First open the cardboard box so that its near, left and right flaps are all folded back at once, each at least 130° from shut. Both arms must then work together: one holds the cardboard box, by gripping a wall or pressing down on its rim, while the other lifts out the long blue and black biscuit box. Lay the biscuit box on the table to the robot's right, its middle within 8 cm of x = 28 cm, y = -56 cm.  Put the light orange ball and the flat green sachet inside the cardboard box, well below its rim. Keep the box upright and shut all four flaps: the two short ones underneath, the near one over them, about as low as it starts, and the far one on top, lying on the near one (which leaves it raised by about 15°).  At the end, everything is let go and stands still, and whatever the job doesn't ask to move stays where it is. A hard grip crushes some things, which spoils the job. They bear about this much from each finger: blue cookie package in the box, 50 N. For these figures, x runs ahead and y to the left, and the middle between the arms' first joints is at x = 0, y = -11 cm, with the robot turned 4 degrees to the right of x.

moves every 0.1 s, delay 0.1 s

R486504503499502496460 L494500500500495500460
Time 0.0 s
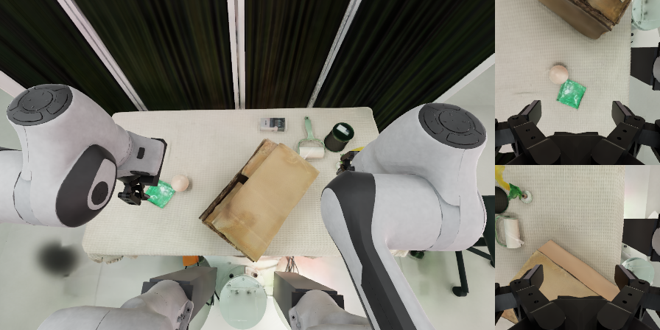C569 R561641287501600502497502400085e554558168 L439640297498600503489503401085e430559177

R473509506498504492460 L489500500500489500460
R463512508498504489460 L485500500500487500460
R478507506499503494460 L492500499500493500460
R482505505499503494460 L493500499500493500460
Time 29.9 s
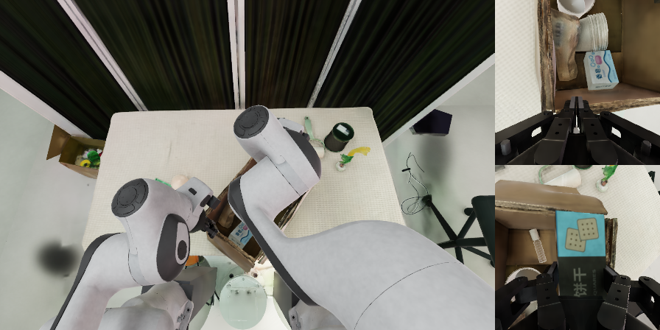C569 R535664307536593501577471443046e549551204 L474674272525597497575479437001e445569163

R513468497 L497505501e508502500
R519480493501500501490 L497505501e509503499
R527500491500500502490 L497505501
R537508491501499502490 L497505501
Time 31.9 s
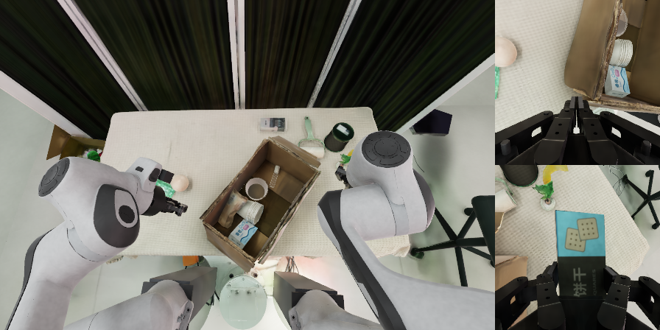C569 R585667294530595505578479442046e553552187 L452665283537593502587466464001e457565174

R520512498 L482507510499494497499
R513512499 L489504508499494497499
R515517498 L489504506498491497499
R525526495 L481510509498489495499
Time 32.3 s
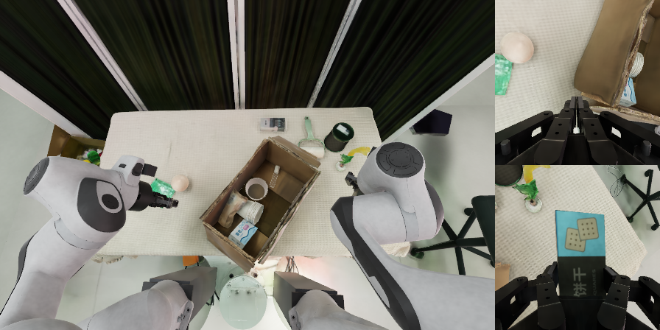C569 R594674292530595505578479442046e554551192 L445668287541591504589461475001e456560183

R517516498 L487508507499493497499
R512514500 L490506507499494497499
R514519499 L488507507499491496499
R522530496 L482513509498489495499
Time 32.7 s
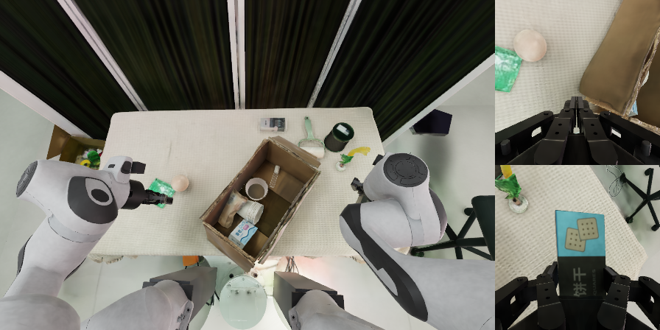C569 R601682291530595505578479442046e557550200 L440672290545589507589456487001e454556191

R514519499 L488509506499494497499e495493522
R512514501 L490507507499494497499e496495519
R514518501 L488508507499490496499
R522531497 L482514508498489495499
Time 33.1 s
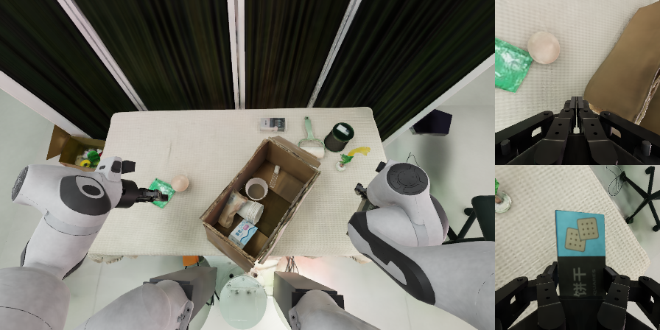C569 R607691289530595505578478442046e562551211 L435676293549586511587450500001e450554199

R515520500 L489509506499494497499
R512515502 L488508508499492496499
R512518501 L484512509498488495499
R512523498 L483515508498490495499
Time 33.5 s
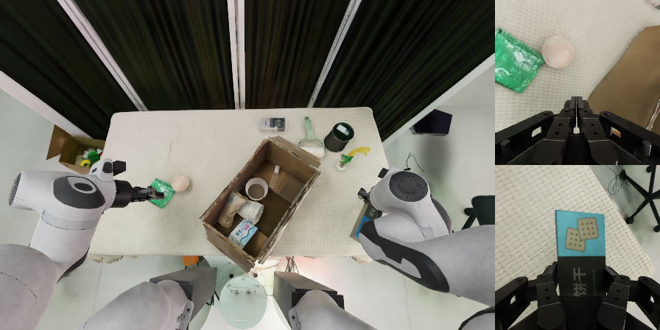C569 R613701288530595505578478442046e569553221 L429681296552584516583445514001e444551208

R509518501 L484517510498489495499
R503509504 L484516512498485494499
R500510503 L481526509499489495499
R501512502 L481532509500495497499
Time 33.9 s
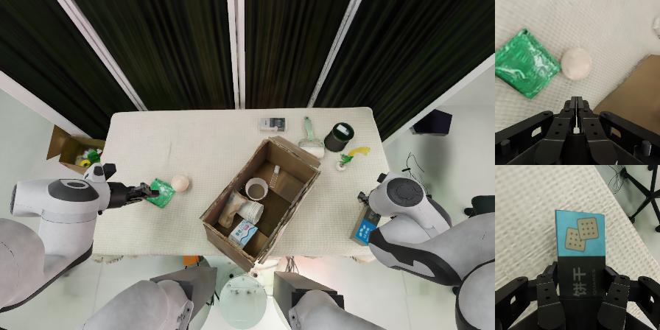C569 R615708287529595505579479442046e575556228 L423689299556580523575440528001e434551221

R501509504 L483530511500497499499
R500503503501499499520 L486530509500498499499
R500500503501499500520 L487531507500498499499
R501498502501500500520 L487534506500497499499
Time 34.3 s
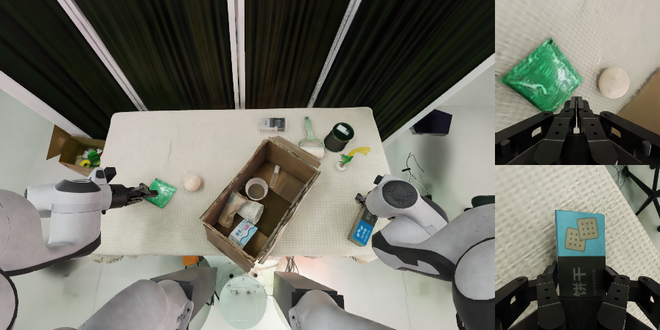C569 R615711287529595506579479442055e577558232 L417702303556579524573439532001e420554235

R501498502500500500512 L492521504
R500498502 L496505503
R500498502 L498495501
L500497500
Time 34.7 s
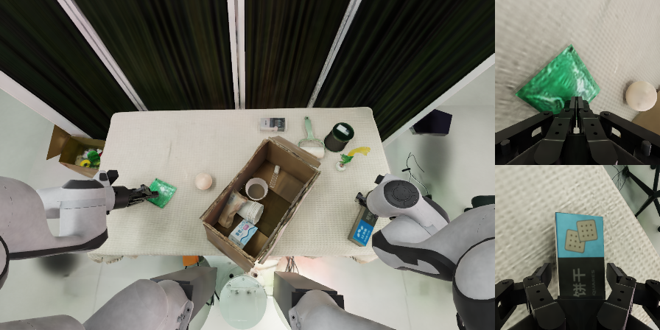C569 R615711288529595506579479442066e577558232 L415707304556579526572439533001e414557241

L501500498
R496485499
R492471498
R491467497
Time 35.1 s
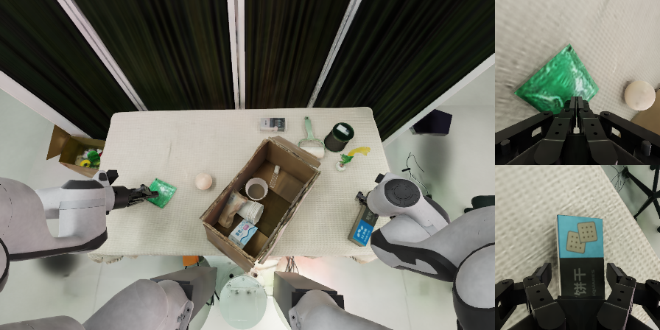C569 R614705288530595506579479442066e573556227 L415708304556579525572439533001e414557241

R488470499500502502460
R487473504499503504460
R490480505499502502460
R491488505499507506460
